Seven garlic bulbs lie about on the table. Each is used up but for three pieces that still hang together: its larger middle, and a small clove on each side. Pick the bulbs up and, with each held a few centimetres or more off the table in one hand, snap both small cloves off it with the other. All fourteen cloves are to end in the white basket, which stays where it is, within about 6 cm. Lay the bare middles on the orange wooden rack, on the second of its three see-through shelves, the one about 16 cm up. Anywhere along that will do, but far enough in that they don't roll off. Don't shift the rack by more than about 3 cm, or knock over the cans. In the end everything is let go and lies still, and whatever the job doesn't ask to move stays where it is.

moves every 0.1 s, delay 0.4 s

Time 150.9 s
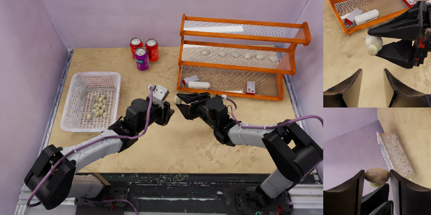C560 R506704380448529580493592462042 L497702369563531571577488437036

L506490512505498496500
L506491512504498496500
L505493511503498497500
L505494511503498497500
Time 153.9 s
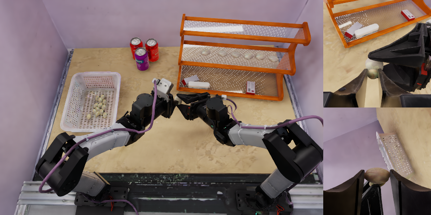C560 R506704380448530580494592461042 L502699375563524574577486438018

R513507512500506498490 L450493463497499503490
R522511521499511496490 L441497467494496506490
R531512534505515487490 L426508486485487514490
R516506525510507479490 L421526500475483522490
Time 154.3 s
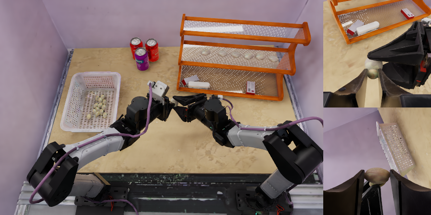C560 R501701375440527575494592462042 L497696370563524574578487439018

R507498526519501466490 L416540513464480527490
R506488535526499456490 L413538517460480527490
R508481542529499448490 L412537513457481523490
R510482544529499443490 L413536508455482520490
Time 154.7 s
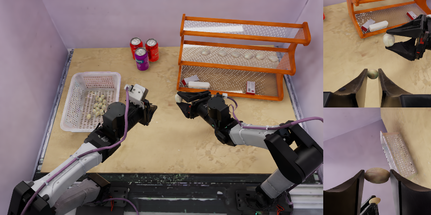C560 R507702381449527581494594465042 L478688364555526580584487447018

R511487543526500439490 L415530506455484514490
R512490543523501437490 L416527506455484510490
R514491543520502435490 L425537502459487506490
R515490543518503434490 L435546496464490503490
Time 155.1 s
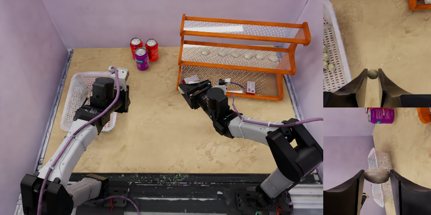C560 R511697391461524589529595487042 L450696374521565573597495476018

R515489544515503435490 L456564487475496501490
R515489544513504436490 L469574486485500500490
R512494549508503449490 L481570489494502500490
R509499553505502461490 L487566496499503500490
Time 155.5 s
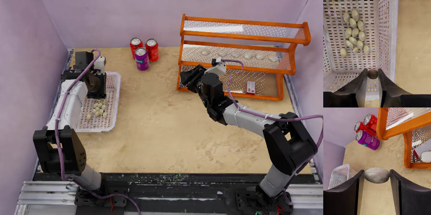C560 R515692404476520595576565505042 L424705383501590544600499499018

R506505559502500476490 L491547504502503500519
R504509561500498485490 L494532507503503501519
R499512554499496492490 L496517505503502500518
R493513545499494496490 L497510501
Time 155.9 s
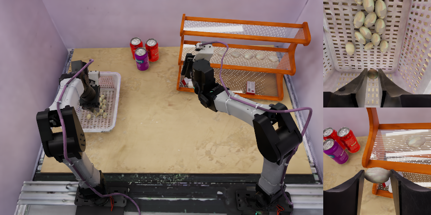C560 R518688418491516598598516506042 L414725378499597526600500503018

R488513528499493498490 L501496496
R484511517500492499490 L505483493
R483506508500492500490 L510455492
R483500506501492500490 L515427494
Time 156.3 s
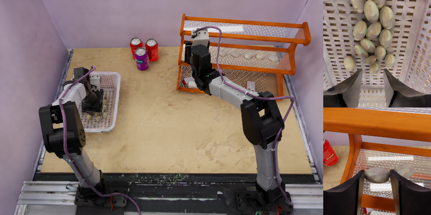C560 R524691437500516599600501500042 L413733381499596529600501502036

R484496505502492501514 L517413496506501500500
R484495505502493501511 L519413491509500499500
R484494496502493501510 L514438483516500499500
R483492489502493501500 L509457484523499498500
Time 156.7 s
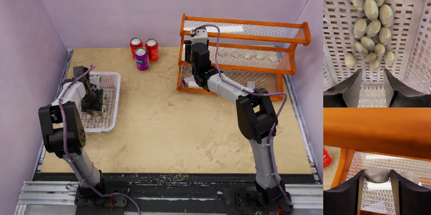C560 R525696442500518598600498500042 L413729381499596527600500502036

R483490467501494501500 L505475488524499498500
R482487445501494501500 L504484496525500498500
R482479424502495502500 L503489507519501498500
R479475413503495502500 L502496509512501498500
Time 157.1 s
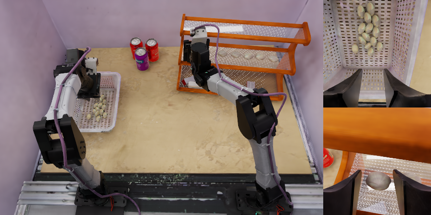C560 R524696442499518598600498502052 L417704382498591541600502500036

R478479416505497504500 L501498508507500498500
R482487423505498504500 L501500505504500497500
R485492434505500505500 L501502502502500497500
R488496440504501505500 L502503500502500497500
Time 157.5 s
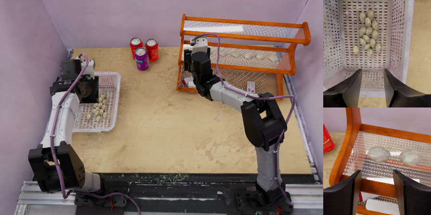C560 R523697427496521598600496505052 L418699378498581558600502501036

R490494458504501505500 L501503500
R493491473504501505500 L501502499
R496489487504501506500 L501498500
R497491492503501505500 L501496500
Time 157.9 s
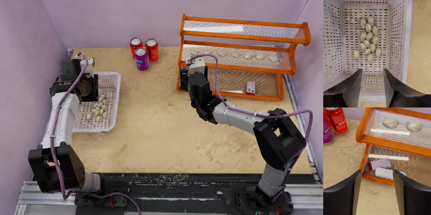C560 R518696403493520598600494508052 L418698380498579561600502501036

R495492493502499504500 L501497500
R494492493502499504500
R493492493502498504500
R493492493502498504500
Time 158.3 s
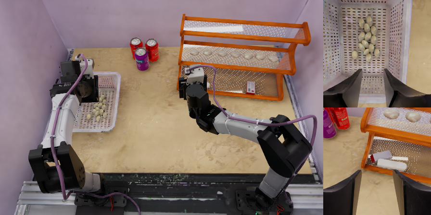C560 R518696396495518598600495506052 L418699380499579562600500501036

R493493494502498504500
R495495496501498503500
R498499498
hold
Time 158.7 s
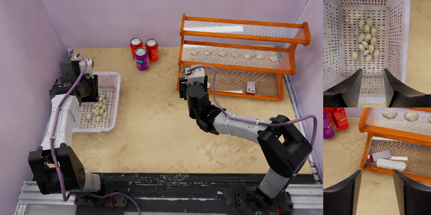C560 R518695395496517598600496505052 L418698380499578563600500501036

R500502500
hold
hold
hold
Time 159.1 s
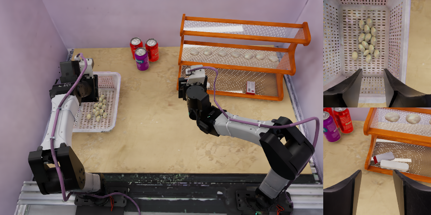C560 R517693394494516599600499506052 L418698380499578563600500501036

hold
hold
hold
hold
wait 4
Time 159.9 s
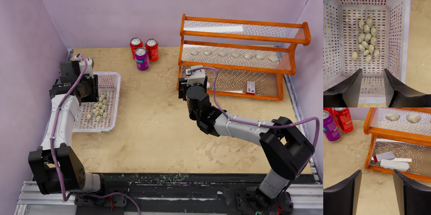C560 R516694394494516599600499507052 L418698380499578563600500501036

hold
hold
hold
hold
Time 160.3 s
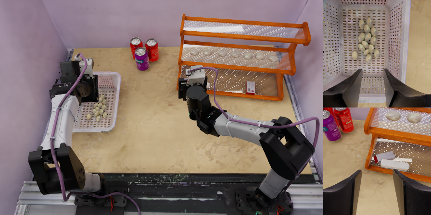C560 R516694394493516599600499507052 L418698380499578563600500501036

done
